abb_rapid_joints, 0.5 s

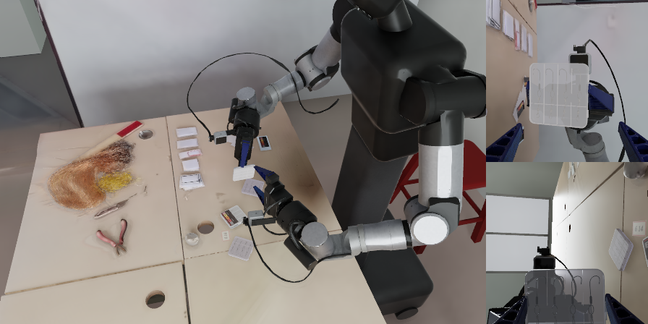R joints -19 -27 18 -75 -118 56 -108, 396 -14 143, 37 92 -13, 6 -16 -98, 66. L joints -9 32 -21 -82 134 52 114, 361 38 156, 42 -91 -2, 0 -2 100, 85. Camera 562 807 1014, -15 -70 -70, -98 21 0
T_ROB_R: MoveAbsJ [-19.4,-26.5,18.1,-74.8,-118.3,56.1,-107.6], vmax, fine, tool0;
T_ROB_R: g_MoveTo 65.9;
T_ROB_L: MoveAbsJ [-8.7,31.7,-21.0,-82.1,133.6,51.6,113.9], vmax, fine, tool0;
T_ROB_L: g_MoveTo 84.8;

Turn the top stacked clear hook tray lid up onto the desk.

T_ROB_R: MoveAbsJ [-28.8,-41.1,27.6,-83.6,-98.9,53.4,-98.8], vmax, fine, tool0;
T_ROB_R: g_MoveTo 51.7;
T_ROB_L: MoveAbsJ [-15.3,47.8,-26.2,-90.2,119.4,45.3,104.6], vmax, fine, tool0;
T_ROB_L: g_MoveTo 86.3;
